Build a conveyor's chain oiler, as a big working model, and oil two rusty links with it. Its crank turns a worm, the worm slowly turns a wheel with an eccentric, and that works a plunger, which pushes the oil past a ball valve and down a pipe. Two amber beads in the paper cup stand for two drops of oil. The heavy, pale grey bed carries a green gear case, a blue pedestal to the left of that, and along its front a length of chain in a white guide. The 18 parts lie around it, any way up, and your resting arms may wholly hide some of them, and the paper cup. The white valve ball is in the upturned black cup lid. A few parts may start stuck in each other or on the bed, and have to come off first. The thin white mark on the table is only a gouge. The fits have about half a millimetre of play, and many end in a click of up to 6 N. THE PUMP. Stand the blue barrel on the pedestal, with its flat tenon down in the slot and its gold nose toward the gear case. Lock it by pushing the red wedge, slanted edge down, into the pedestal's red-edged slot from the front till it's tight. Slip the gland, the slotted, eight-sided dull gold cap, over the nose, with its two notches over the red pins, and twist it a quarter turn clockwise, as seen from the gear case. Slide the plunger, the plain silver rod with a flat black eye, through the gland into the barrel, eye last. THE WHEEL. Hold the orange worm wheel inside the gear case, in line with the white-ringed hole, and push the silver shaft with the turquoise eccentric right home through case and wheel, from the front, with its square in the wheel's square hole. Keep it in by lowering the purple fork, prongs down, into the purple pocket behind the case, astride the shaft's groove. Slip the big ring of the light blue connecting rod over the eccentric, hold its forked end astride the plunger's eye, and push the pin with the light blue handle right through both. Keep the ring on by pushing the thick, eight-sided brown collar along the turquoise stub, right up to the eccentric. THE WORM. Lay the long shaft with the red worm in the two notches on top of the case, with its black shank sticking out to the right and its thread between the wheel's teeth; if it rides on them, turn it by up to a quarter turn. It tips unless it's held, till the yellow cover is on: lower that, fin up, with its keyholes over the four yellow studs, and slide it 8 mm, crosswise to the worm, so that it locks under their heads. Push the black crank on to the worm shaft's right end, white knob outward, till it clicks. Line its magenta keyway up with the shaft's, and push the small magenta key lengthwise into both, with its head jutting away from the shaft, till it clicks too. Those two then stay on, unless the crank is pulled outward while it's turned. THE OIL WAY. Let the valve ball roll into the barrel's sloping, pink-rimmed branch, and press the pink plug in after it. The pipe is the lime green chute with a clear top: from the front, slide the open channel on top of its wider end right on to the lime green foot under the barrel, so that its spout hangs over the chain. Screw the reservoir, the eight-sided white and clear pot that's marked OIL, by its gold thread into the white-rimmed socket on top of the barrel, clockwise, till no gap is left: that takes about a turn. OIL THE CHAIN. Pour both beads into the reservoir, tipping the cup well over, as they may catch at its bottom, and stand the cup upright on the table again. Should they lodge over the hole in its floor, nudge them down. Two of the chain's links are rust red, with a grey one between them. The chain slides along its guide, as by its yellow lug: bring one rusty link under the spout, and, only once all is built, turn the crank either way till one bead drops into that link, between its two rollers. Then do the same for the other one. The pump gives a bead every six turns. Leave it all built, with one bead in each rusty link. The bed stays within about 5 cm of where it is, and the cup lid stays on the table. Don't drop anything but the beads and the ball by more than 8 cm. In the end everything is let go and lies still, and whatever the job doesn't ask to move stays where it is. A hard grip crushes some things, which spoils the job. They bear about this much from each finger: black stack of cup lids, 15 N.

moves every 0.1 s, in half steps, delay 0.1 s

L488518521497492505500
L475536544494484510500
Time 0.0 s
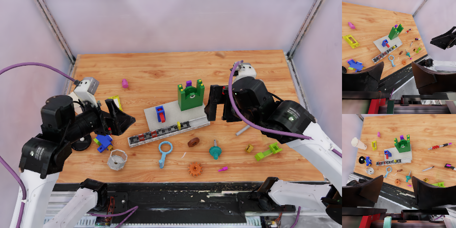C559 R533662351468559574594526521086 L460657341557541571580454462086

L468550560489480515500
L461558572490476517500
L460558574492478518500
L457554572494478519500
L453550567496478519485
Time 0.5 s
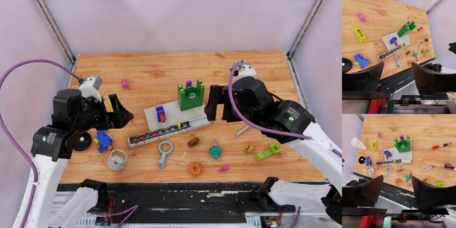C559 R533662351468559574594526521086 L455669350544554572588457478086

L449550566498480520485
L448556563495480520489
L444556558495480520500
L443556555495482520500
L441560552495482520500
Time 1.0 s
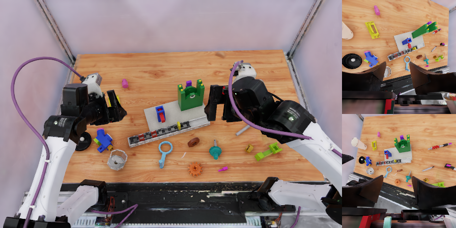C559 R533662351468559574594526521086 L446682360528566570594466495071

L440560544494482522500
L441558540495482520500
L439560539493482521500
L436564533493482521500
L435566530491484520500
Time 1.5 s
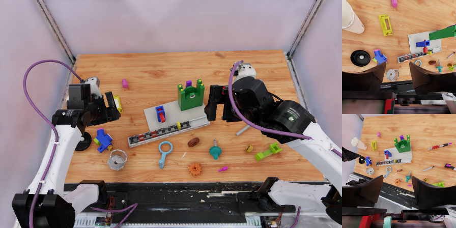C559 R533662351468559574594526521086 L436697366512576564597476509071

L436568524491484520500
L436566519491486520500
L437568515491486520500
L440564512492488518500
L454544513496492516500
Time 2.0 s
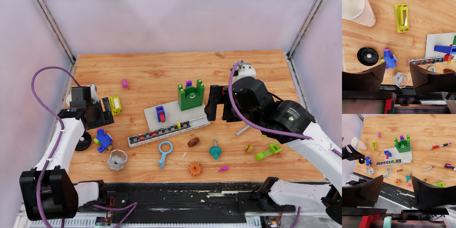C559 R533662351468559574594526521086 L425712367499584555597488522071

L463536513499494513500
L470530513501496510500
L472532509501496510500
L474530509500496509500
L479524509501498507500
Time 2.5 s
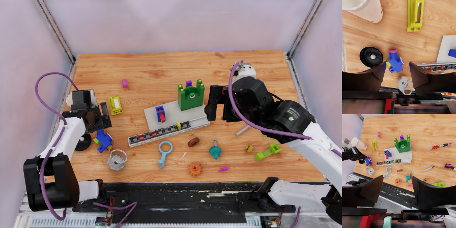C559 R533662351468559574594526521086 L420722366492586550596494526071

L481516510502498508500
L482514508503498506500
L483514506502498505500
L483516506502498505500
L483516506501498507500
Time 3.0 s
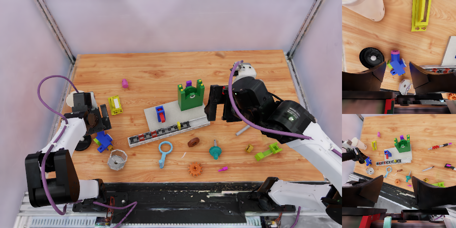C559 R533662351468559574594526521086 L418725367490587549596496527071

L485510506502498505500
L489504507
L489500507
L492500507
L490500506
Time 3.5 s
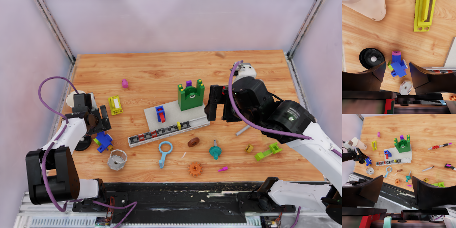C559 R533662351468559574594526521086 L417726367489587549596496528071

L491500504
L494500503
L495500502
hold
hold
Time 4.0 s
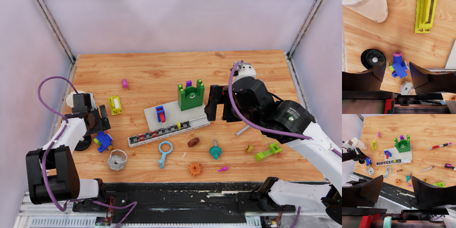C559 R533662351468559574594526521086 L416726367487586549596498529071

hold
hold
hold
L499516506500500500478
L497528510499500502478
L496530511499500502483
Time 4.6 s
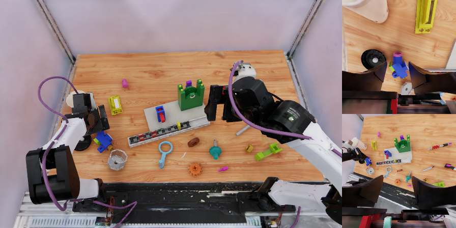C559 R533662351468559574594526521086 L416727368487586549596498528058

L496528511
L497518514
L498516512
L499510511
L499510511
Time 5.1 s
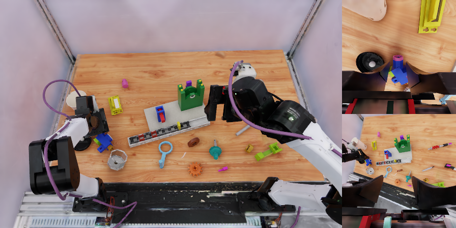C559 R533662351468559574594526521086 L416733368487587548596499528050

L499510511
L498514508
L499516506
L499510506
L499502506
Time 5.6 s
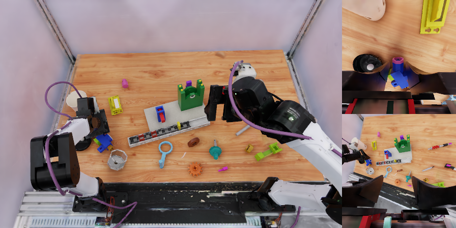C559 R533662351468559574594526521086 L415736369487587548596499528050

L499498506
L500498504
L501498503501500498460
L501498503501500498460
L502498501501500498461
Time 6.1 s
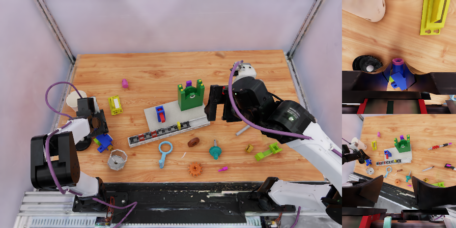C559 R533662351468559574594526521086 L415736370487586549596499529035

L502498501501500498470
L502498501501500498470
L502498501501500498470
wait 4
L500474500
L500448500
L522434517509506500490
L543422542519510499490
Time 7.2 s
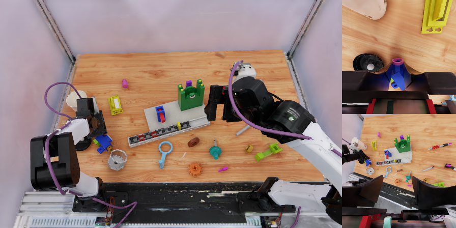C559 R533662351468559574594526521086 L415735368486587547596499529031

L561422562528514500490
L558438556526514499490
L561438555527512497490
L561428562532510495490
L574416572541512493490
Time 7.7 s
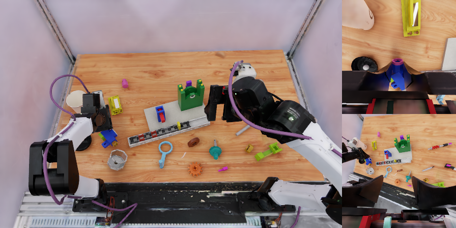C559 R533662351468559574594526521086 L424729373492583555598497519031

L560418568538508494490
L561412567539506492490
L565408564540506490490
L579402563541510489490
L567410556538508489490
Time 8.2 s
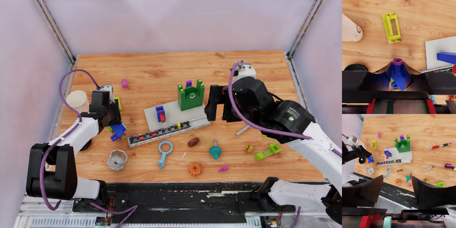C559 R533662351468559574594526521086 L436722379500576565599492509031

L566404553539508488490
L571402549540508486490
L584394547541510484490
L574402544538508485490
L573398541538506482490
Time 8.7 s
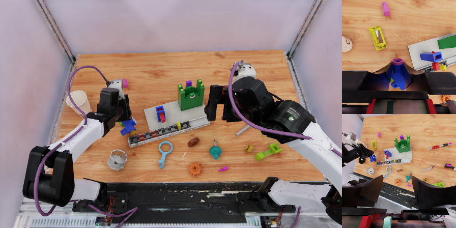C559 R533662351468559574594526521086 L448715382510567574599486499031

L573394537539506480490
L587386533541510477490
L575392531537508479490
L577386527537508475490
L577386523537508475490
